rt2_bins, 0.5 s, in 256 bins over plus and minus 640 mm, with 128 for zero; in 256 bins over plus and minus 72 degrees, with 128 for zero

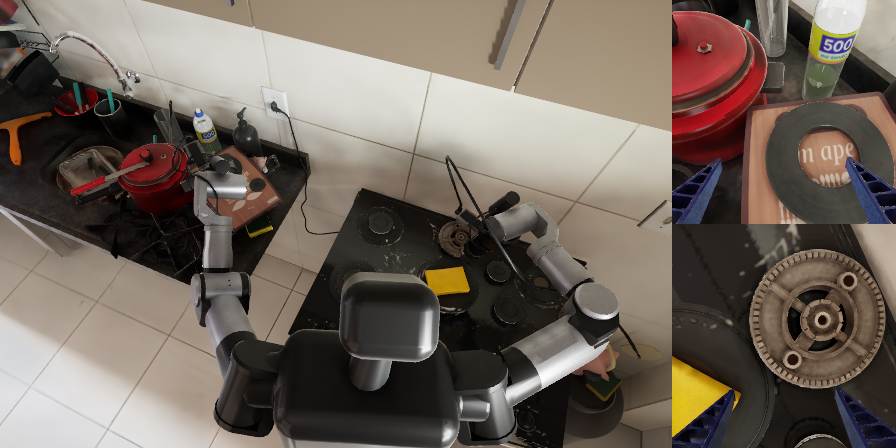R 475 -334 54, 30 17 -94, 68 -73 8, 78. L 643 498 184, 69 46 -56, 57 -82 3, 99. Camera -165 38 1162, 54 4 -84, 5 -100 -1

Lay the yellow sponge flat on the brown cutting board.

0 134 123 128 139 124 96 84 128 128 128 128 128 128 8
